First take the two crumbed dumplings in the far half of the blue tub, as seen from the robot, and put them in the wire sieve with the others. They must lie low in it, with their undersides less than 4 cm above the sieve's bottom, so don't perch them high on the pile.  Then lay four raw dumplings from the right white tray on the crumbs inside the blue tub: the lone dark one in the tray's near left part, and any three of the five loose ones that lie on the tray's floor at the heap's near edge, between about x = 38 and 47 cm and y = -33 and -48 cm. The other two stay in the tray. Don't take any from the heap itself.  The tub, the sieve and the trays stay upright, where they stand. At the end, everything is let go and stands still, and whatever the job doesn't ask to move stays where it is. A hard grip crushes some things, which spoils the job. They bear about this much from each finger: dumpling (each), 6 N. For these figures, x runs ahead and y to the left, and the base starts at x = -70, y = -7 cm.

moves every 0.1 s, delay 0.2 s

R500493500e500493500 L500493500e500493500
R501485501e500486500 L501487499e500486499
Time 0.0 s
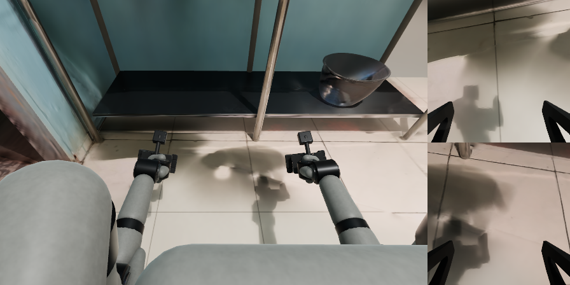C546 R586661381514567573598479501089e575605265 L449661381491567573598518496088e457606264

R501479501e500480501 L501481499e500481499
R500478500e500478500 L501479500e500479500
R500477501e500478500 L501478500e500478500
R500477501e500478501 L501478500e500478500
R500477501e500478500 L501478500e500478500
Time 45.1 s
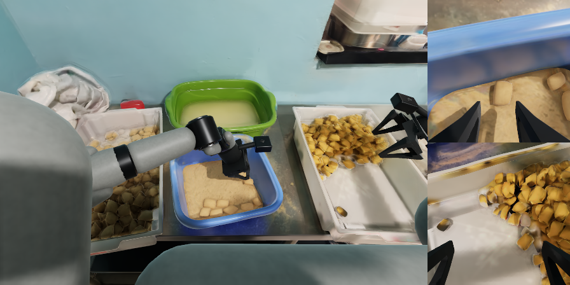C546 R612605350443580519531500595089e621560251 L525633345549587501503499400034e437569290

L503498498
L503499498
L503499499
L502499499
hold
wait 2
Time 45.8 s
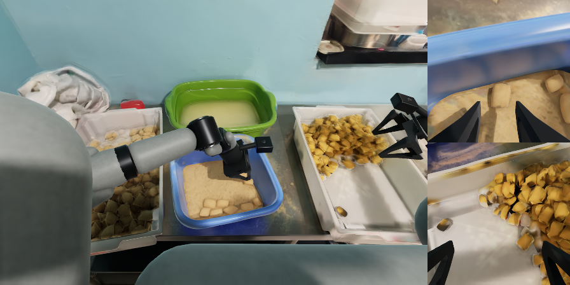C546 R612605350443580519531500595089e621560251 L526633344549587501502500400034e437570290

hold
L502506499500502498500
L505514497500503496500
L503520496499502497500
L502521497498501498500
L502513500
L501508500
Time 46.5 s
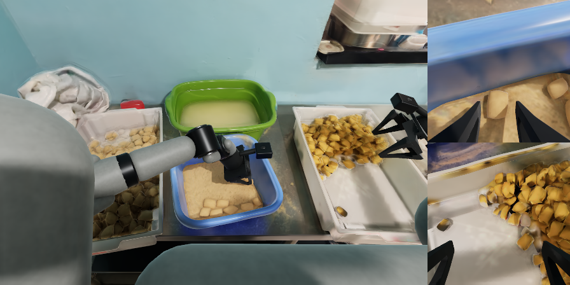C546 R612605350443580519531500595089e621560251 L528639343553585499499500400034e437573289

L501504501
L500503501
L500503501500500500485
L500503501500500500485
L500503501500500500491
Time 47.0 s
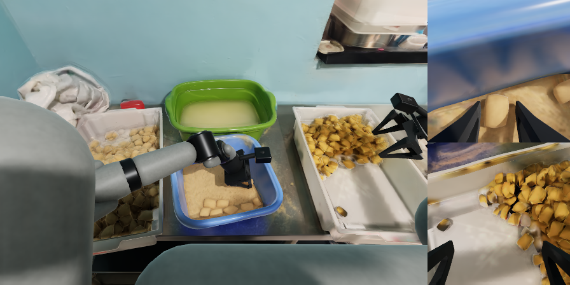C546 R612605350443580519531500595089e621560251 L529642343554584499498499400029e438574288

L500504500
L499503500500500500495
L499503499500500501495
L499503499
L499503498
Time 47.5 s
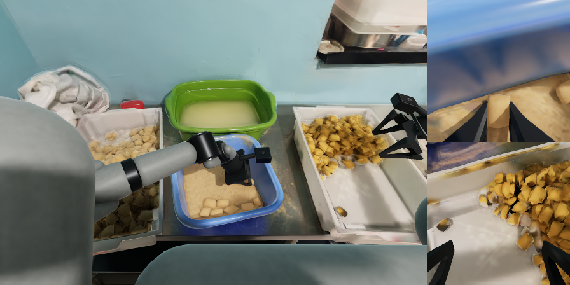C546 R612605350443580519531500595089e621560251 L529642344554584499498501400018e438575288

L499503498
L499503498
L499503498
L499503498
L499503498
L499503498
L499503498
L499503498
L499503498
L499503498
L497494498
L496485497
L493471497
L490461501
L487455502
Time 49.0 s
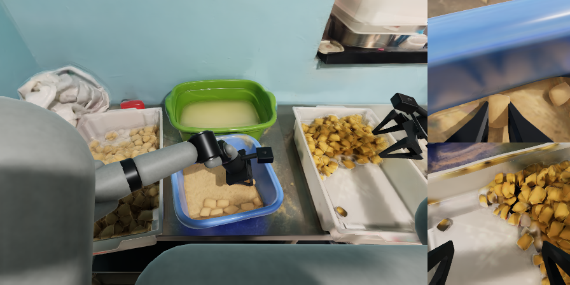C546 R612605350443580519531500595089e621560251 L529638342554584499497500400018e437572288

L487452503
L488461502
L491472501
L494485501
L497493501
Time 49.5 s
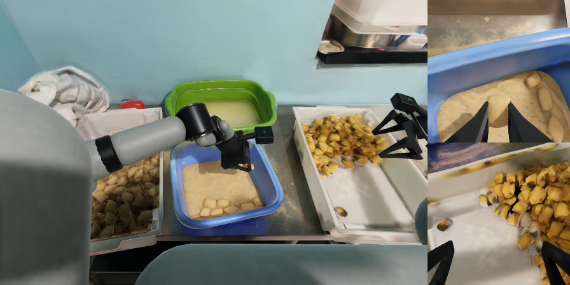C546 R612605350443580519531500595089e621560251 L525619341554584499497501400018e431564289

L498496501
L498496501
L498495501
L498496501
L499496502
L500497501
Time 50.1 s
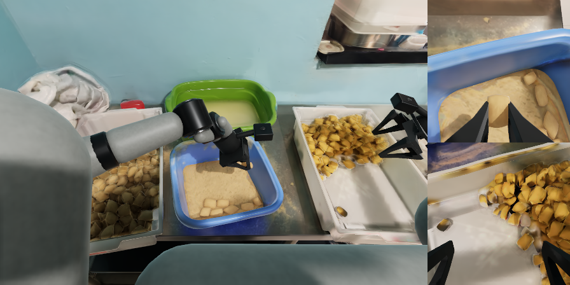C546 R612605350443580519531500595089e621560251 L524618341554584499497500400018e430563288

hold
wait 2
L489495499500496499500
L479492498499492500500
L460490499500486501500
L449491495499483501500
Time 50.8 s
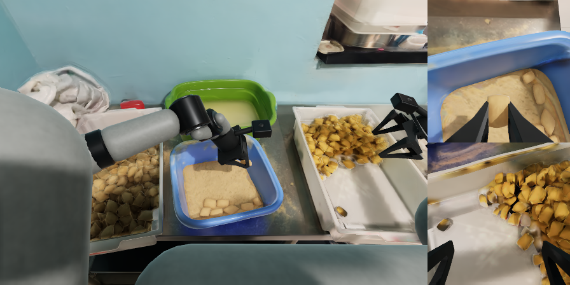C546 R612605350443580519531500595089e621560251 L521615342554584501502500400018e427561285

L436493500499480502500
L430497504498478502500
L426500509498477503500
L426503511497477504500e480460474
L426502512497478504500e486456478
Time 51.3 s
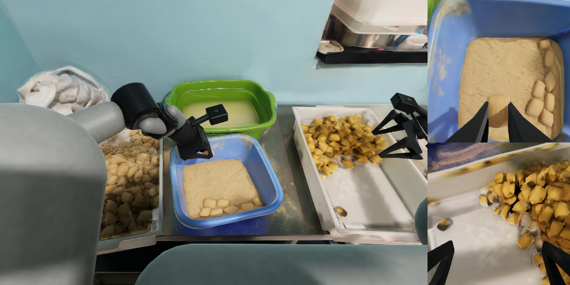C546 R612605350443580519531500595089e621560251 L490608345550585519538499407018e414551272

L423498516498477504500
L421496516500477504500
L423499509499477503500
L421502501498477503500
L421500498498477503500
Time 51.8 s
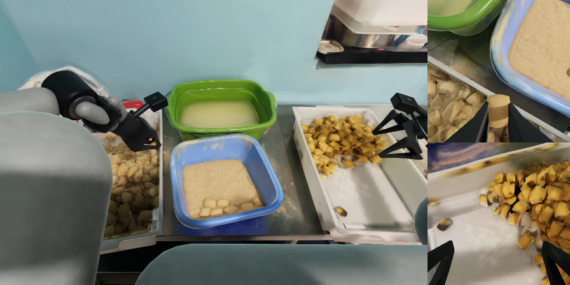C546 R612605350443580519531500595089e621560251 L454608351536587533570498429018e408533261

L421500491498477503500
L423502485498477503500
L423502480498477502500
L424501478499478502500
L425501474499478502500
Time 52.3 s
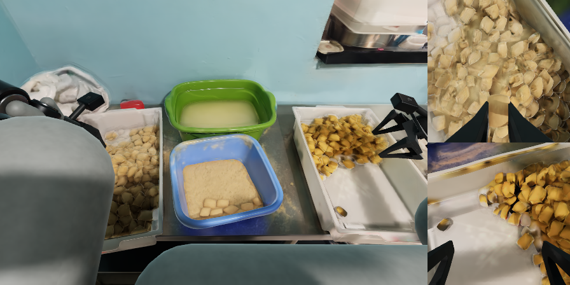C546 R612605350443580519531500595089e621560251 L416607347520589542593497462018e409519254

L427501474499479502500
L426501474498479502500
L427501474498479501500
L431508473498479500500
L433514473497478500500
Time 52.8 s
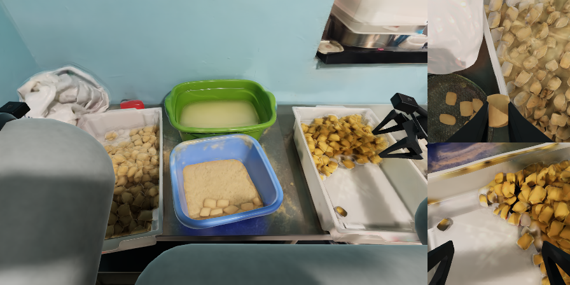C546 R612605350443580519531500595089e621560251 L379607336501590545600499499018e410515252

L447530480496480500500
L463546490497482499500
L481559496497485497500
L491564497496487497500
L496558500496491498500
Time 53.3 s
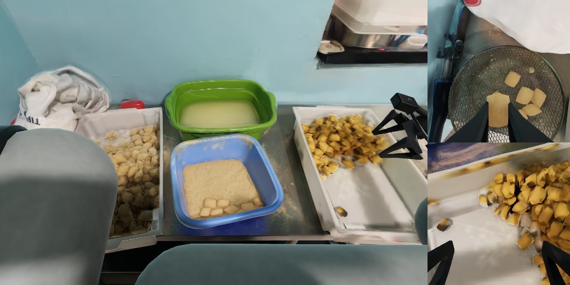C546 R612605350443580519531500595089e621560251 L352620328486591539594500534018e408528256

L496551501497494499500
L496540499498497500500
L499532499
L500519498499500499512
L501510498499500499512
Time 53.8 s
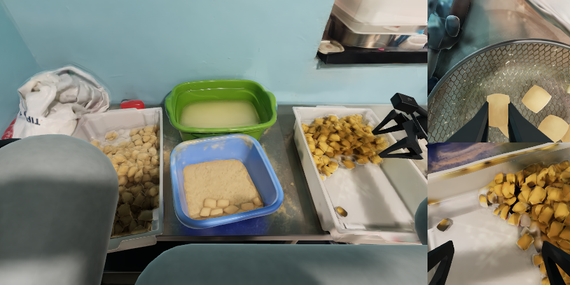C546 R612605350443580519531500595089e621560251 L349641329483592534591501542017e408548262

L500504497499500500508
L499502497
L499502497
L499502498
L499502497
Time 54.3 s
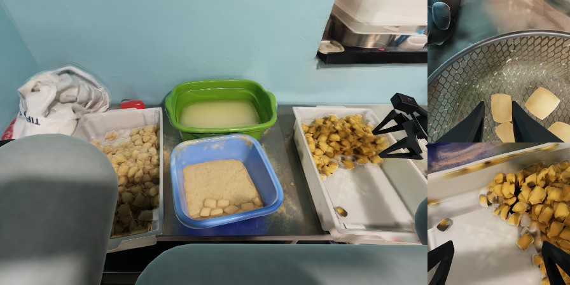C546 R612605350443580519531500595089e621560251 L349643329485593534591500542027e408552263

L500502498
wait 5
R497504496500494498460 L500490499
R494509491500489497460 L500481499
R491518483501482495471 L505466497503500501500
R490522479501477493491 L508455492505499503500
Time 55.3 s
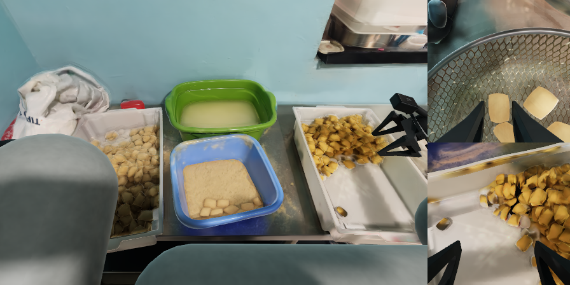C546 R610606349443581515524498597053e621559251 L351642329486593534591498542027e408547261

R488527475500474493500e504480505 L511448486506499506500
R488527475501473493500e504476508 L514446483507500507500
R489522479503473492500 L517446486508500506500
R488521480503473492500 L514444492510499506500
R486519481503473493500e498501506 L511457494508499504500
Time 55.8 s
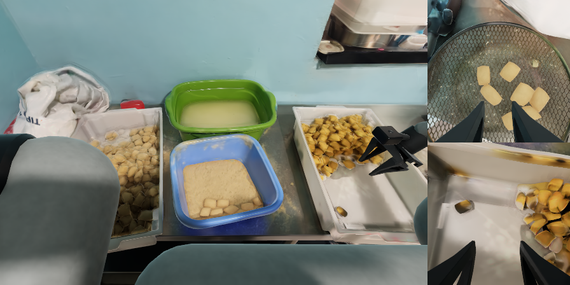C546 R604620336452587492477496597044e622556253 L360621323481588544591499541027e409522254

R485522480502473493500e498502507 L508470495505499502500
R485521481503473493500 L503483499503499502500
R484518484504474494500 L503493500
R487516485502480496500 L501497500
R489514487501485497500e499497506 L501498499
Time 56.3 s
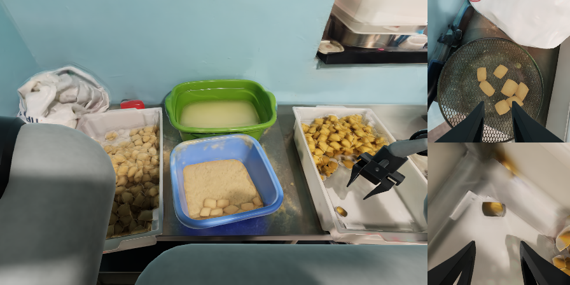C546 R598632326472593477435499576044e621557256 L364609321477583551591500542027e413508248

R495506494501492498500e500491506 L500497500
R499497502501497499500 L500497500
R503494506 L500498500
R501496502
hold
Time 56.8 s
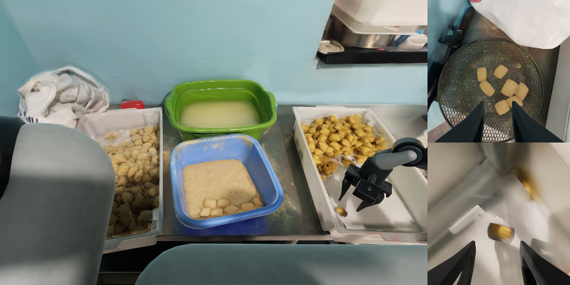C546 R595636322477594473425501566044e620559257 L364609321476583551591500542027e414508248

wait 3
R498506499
R497514497
R496518496501499501500
R496520495e497505502
R497515497e498500504
